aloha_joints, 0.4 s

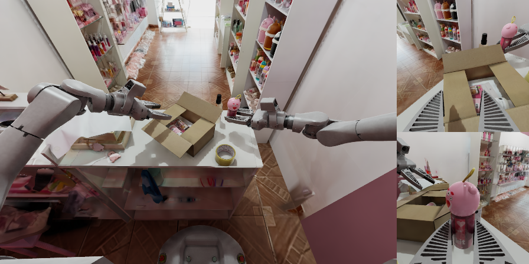R joints 30 -53 -137 -72 89 40 33, 642 -126 113, 50 81 -30, 85 -52 0, 48. L joints 39 52 8 -112 -27 48 -42, 619 186 149, 55 -56 -62, -75 -65 -7, 81. Base. Head 0 48. Camera 61 27 624, 68 0 -74, 1 -100 0
[0.682, 0.915, 0.133, -1.950, -0.474, 0.838, -0.725, 0.67, 0.521, -0.930, -2.385, -1.256, 1.546, 0.694, 0.573, 0.40, 0.000, 0.000, 0.000, 0.000, 0.831]

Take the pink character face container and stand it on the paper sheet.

[0.682, 0.915, 0.133, -1.950, -0.474, 0.838, -0.725, 0.69, 0.603, -0.978, -2.408, -1.341, 1.518, 0.653, 0.553, 0.32, 0.000, 0.000, 0.000, 0.000, 0.829]
